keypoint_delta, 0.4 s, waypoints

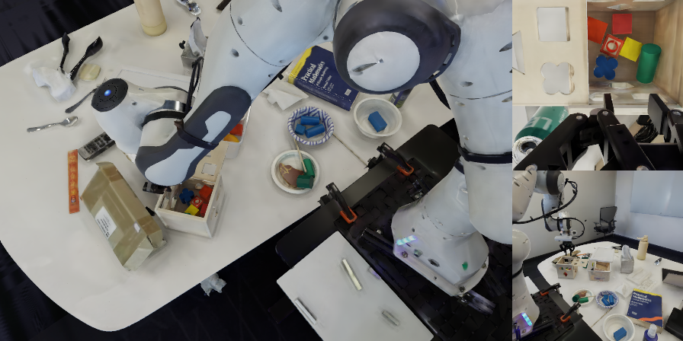R -209 803 380, 10 99 0, -24 2 -97, 39. Camera 978, 1 89 46, 100 -1 0

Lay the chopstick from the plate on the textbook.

R575457521514498500489501499
